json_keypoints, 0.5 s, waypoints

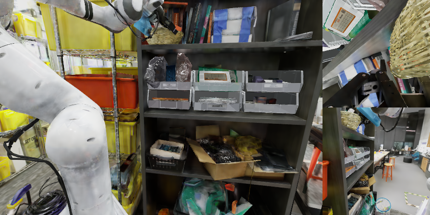R 534 199 444, 91 3 -42, 18 88 44, 34. Camera -98 -392 277, 66 71 -26, 73 -68 0
{"arm": {"points": [425.4, 196.2, 494.1, 529.7, 175.8, 432.2, 539.1, 223.2, 455.9]}}

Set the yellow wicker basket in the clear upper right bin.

{"arm": {"points": [423.0, 195.1, 493.9, 527.6, 173.8, 432.9, 536.9, 221.0, 455.7]}}
